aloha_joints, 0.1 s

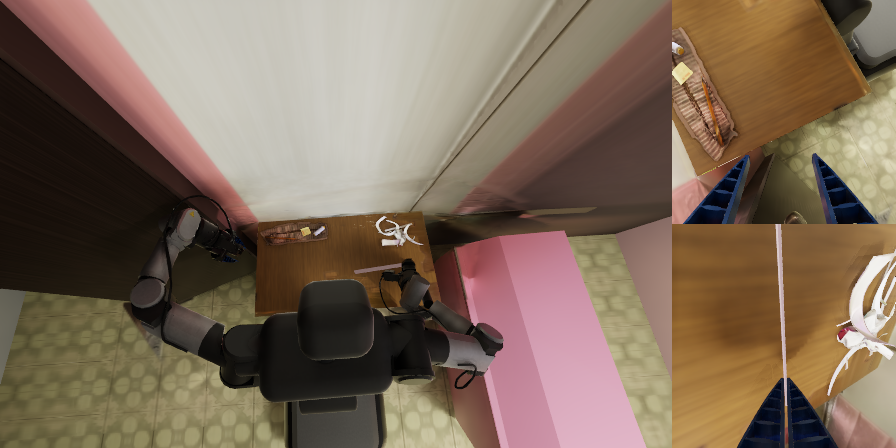R joints 12 -65 31 -123 179 -56 62, 283 -370 32, 51 -18 -84, 86 4 52, 2. L joints -64 81 -68 -74 -56 -84 23, 340 336 206, -20 -43 -88, -91 43 0, 55. Camera 62 -34 1324, 32 -2 -95, -6 -100 0
[-1.119, 1.415, -1.178, -1.292, -0.977, -1.465, 0.395, 0.55, 0.203, -1.133, 0.541, -2.142, 3.132, -0.972, 1.082, 0.02]

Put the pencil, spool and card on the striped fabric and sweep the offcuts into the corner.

[-1.119, 1.415, -1.178, -1.292, -0.977, -1.465, 0.395, 0.56, 0.566, -0.668, 0.008, -2.148, 3.131, -0.906, 0.539, 0.00]
